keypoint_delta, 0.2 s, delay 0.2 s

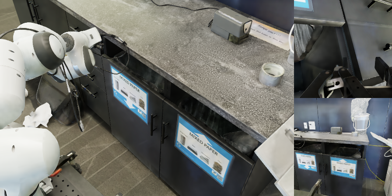R -254 826 1231, 15 55 82, -93 -21 31, 50. Camera 752, 0 70 71, 100 0 0

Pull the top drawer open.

R500503503495497504503498501
